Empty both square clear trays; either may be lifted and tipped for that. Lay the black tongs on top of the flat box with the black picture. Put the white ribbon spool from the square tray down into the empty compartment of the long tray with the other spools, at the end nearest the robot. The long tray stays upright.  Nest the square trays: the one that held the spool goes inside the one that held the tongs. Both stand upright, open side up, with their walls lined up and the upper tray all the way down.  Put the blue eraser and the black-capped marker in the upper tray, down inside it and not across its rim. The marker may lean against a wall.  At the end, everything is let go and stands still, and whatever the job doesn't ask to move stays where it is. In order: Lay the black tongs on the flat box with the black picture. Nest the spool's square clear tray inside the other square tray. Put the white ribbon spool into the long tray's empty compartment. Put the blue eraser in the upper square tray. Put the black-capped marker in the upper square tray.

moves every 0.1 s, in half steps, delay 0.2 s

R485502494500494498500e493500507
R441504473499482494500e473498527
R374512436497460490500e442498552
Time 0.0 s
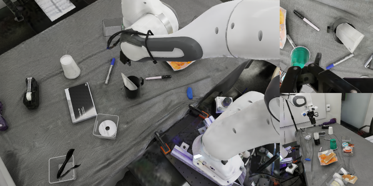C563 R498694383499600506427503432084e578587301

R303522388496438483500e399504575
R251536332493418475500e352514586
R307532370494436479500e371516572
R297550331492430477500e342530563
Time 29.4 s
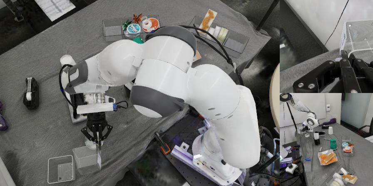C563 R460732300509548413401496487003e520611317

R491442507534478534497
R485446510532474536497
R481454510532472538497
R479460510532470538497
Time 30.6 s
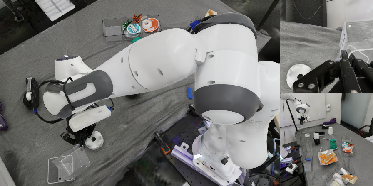C563 R446715298498584446431459440003e544593308

R469502507530468541497
R469502507532468542497
R471502507532466540497
R469500505532466540497
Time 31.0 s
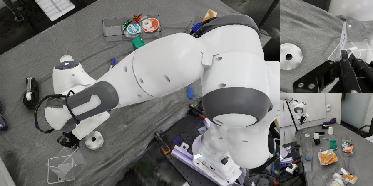C563 R440716298487589456450456426003e546592306

R469502505532466540497
R467504504532466542497
R467508504532468542497
R466510502530468541497
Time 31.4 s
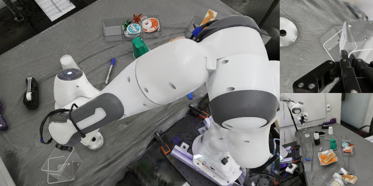C563 R435716298476591467471460413003e547592304

R466516500528468541497
R464522502528468541497
R461530506528470539497
R463534508529474533497
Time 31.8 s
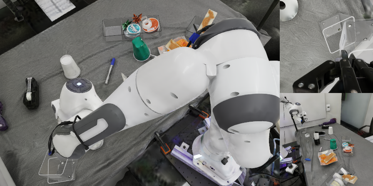C563 R430717296461588472493467406003e546592302

R465534510525478527497
R470526513520486518497
R466520514516488518497
R462516514514490518497
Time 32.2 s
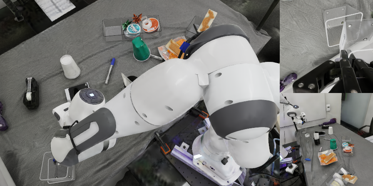C563 R429720296454585476506476403003e543593301

R460516512516488518497
R460518512516488518497
R460518512516488518497
R466516512515492514497
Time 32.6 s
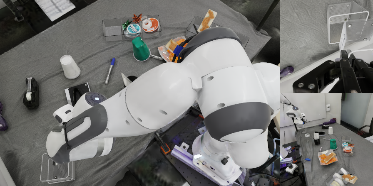C563 R427722296448582477513481403003e540595300

R472514515511496507497
R476512514510498503497
R479510512508500503497
R481508512508500503497
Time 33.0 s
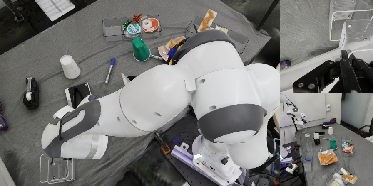C563 R425723296446581477518484403003e538596300

R483508512508502503497
R485508510
R489508507
R494504503
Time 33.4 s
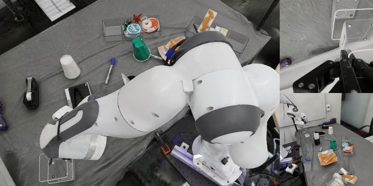C563 R423723297445581479518487402003e537597300

hold
hold
R502496500
R502496498
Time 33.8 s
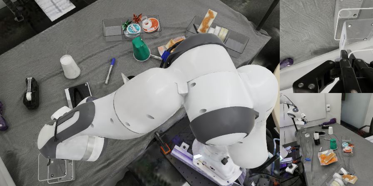C563 R422724297445581480517488402003e535598300

R502496498
R502496498
R502496498
R502496500
R502496500
R502496500
R502526498
R500552496498502500497
R498560496
R492570495
R487570494500500498497
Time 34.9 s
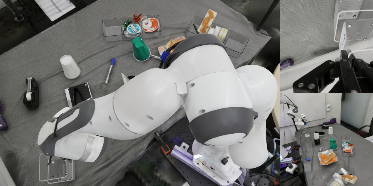C563 R424728297444580480516487402003e533599299

R485564494
R484554496500500500497
R484546498
R484536498
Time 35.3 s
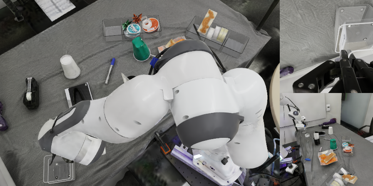C563 R424736296445581481515487402003e528602298

R486532498
R486530498
R488530499
R488530499
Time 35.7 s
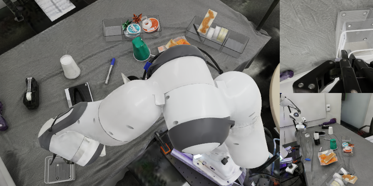C563 R423739296445581481514487402003e526604297

R490524499
R490520499
R490514499
R490512499
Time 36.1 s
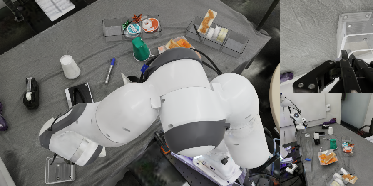C563 R423742296445581481514487402003e524605297

R490510499
R492510499
R494510499
R496508500
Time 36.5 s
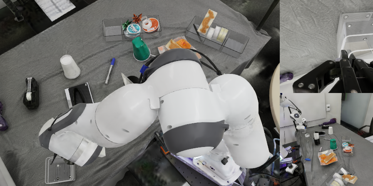C563 R422742296444581481515487402003e524606296

R498504500
hold
hold
hold
